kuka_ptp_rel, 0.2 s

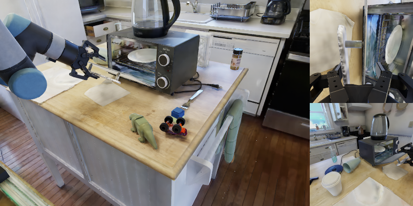R joints -196 -75 151 -216 -92 -97, 477 -4 129, 73 -24 -64, 65 -5 76, 60. Camera 2 -557 419, 70 45 -55, 53 -85 -2

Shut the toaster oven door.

PTP_REL {A1 -0.38, A2 -2.42, A3 -1.39, A4 4.42, A5 0.99, A6 -0.27}
GRIP(60.0)
